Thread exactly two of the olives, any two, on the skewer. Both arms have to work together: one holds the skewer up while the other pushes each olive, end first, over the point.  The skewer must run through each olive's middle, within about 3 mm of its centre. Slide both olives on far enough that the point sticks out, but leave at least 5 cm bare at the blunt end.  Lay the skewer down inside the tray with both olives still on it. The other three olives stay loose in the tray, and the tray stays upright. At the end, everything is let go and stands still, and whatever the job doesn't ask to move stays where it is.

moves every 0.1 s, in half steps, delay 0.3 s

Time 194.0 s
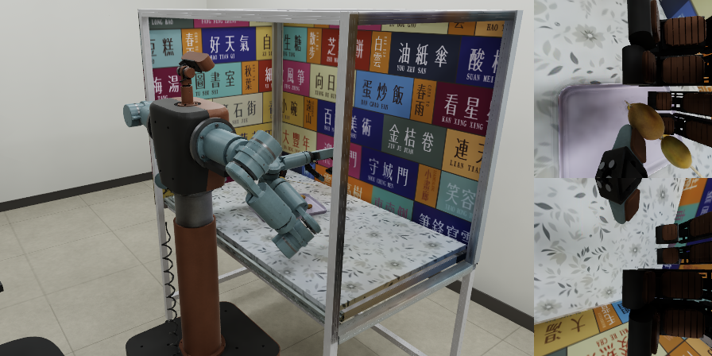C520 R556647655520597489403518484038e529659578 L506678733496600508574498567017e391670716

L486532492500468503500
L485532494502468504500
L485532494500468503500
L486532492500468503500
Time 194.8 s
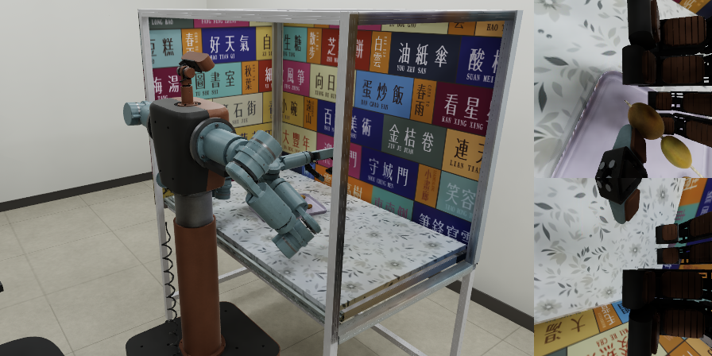C520 R556647655520597489403518484038e529659578 L500693730488599498533506594017e398663701

L500514503
hold
hold
hold
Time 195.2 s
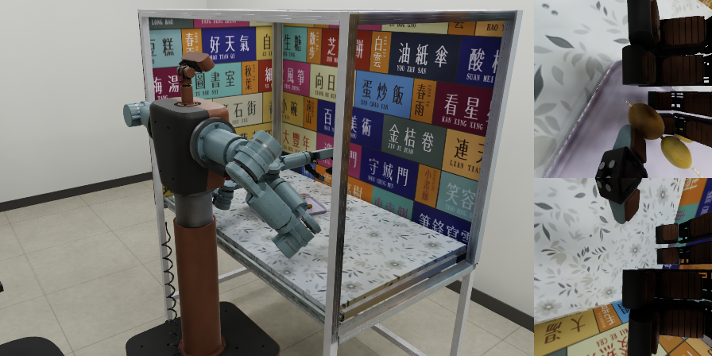C520 R556647655520597489403518484038e529659578 L499701730487599498528505596017e401663703

L500502500
L500504500
L500504500
L500504500
L500504500
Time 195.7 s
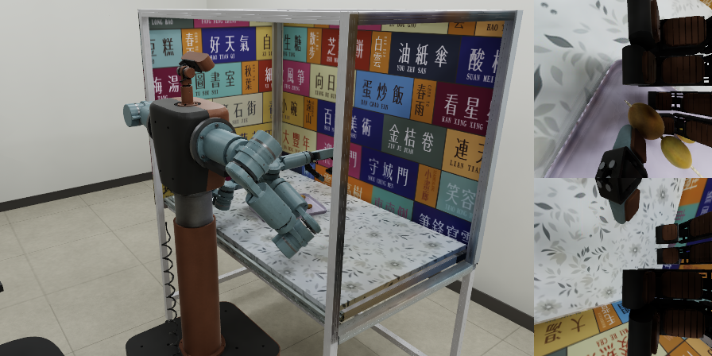C520 R556647655520597489403518484038e529659578 L499701730488599498528505596017e401663703

L500504500
L500506500
L500506500e502504514
L500504500e504504515
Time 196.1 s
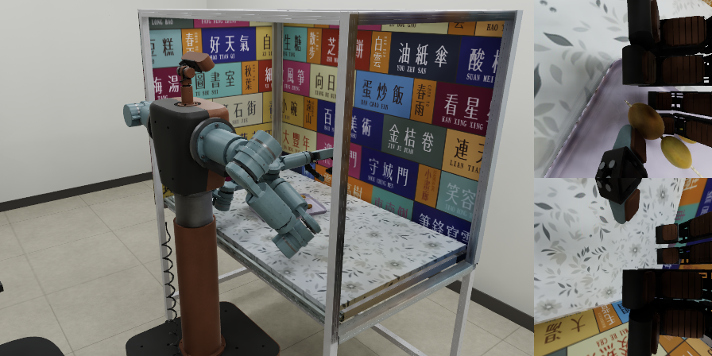C520 R556647655520597489403518484038e529659578 L499702730488599498528505596017e402663703

L503502500
L500504500
L498504499
L500506500
